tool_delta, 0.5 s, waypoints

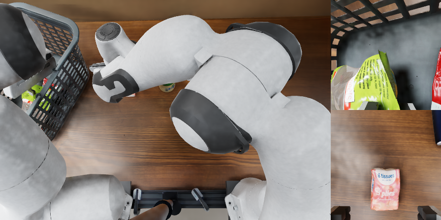R -167 812 399, -1 100 -2, 100 1 10, 68. L -492 792 354, -18 89 -42, 40 45 80, 18. Camera 902, -2 95 32, 100 2 0

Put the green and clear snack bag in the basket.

R500500501500500500501 L507501522502502497486
